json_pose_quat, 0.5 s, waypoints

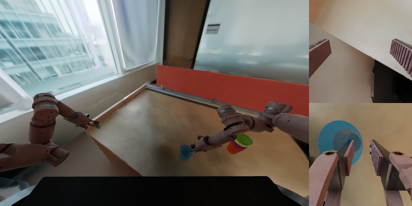R 311 -248 101, 22 13 -97, -3 -99 -14, 24. L 440 436 161, 29 -2 -96, 1 -100 2, 81. Base. Camera 56 2 675, 80 0 -61, 0 -100 0
{"right": {"position": [0.311, -0.248, 0.101], "rotation": [0.069, -0.991, 0.023, -0.110], "gripper": 0.024}, "left": {"position": [0.440, 0.436, 0.161], "rotation": [0.010, 0.989, 0.005, 0.149], "gripper": 0.081}, "base": [0.000, 0.000, 0.000]}

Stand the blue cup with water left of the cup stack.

{"right": {"position": [0.315, -0.245, 0.083], "rotation": [0.065, -0.992, 0.023, -0.106], "gripper": 0.000}}
